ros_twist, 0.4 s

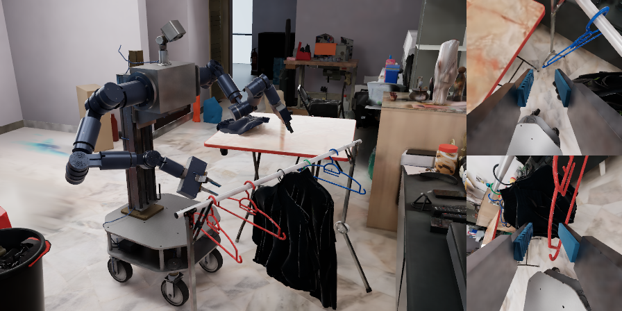R 522 -246 341, 59 60 -55, 11 -73 -67, 35. L 611 324 475, 31 40 -86, 70 -71 -8, 30. Base. Head 17 54. Camera 1380 -1581 1073, -47 81 -34, 86 50 0

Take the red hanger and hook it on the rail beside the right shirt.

right_twist: {linear: {x: -0.029, y: -0.031, z: 0.063}, angular: {x: 0.00, y: 0.00, z: 0.00}}
right_gripper: {position: 0.034}
left_twist: {linear: {x: 0.000, y: 0.000, z: 0.000}, angular: {x: 0.00, y: 0.00, z: 0.00}}
left_gripper: {position: 0.030}
cmd_vel: {linear: {x: 0.000, y: 0.000}, angular: {z: 0.000}}
head: {pan: 0.00, tilt: 0.00}
